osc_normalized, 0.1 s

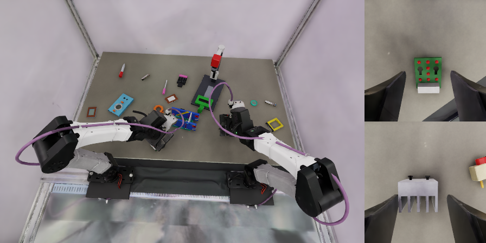R 237 -223 55, 68 9 -72, 13 -99 0, 71. L 166 113 33, 34 -33 -88, -70 -71 -1, 69. Camera -192 -1 869, 49 1 -87, 4 -100 2

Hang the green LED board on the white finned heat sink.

[-0.002, 0.000, -0.022, -0.004, 0.001, 0.001, -0.62, -0.003, 0.002, -0.019, 0.000, 0.000, 0.000, -0.57]
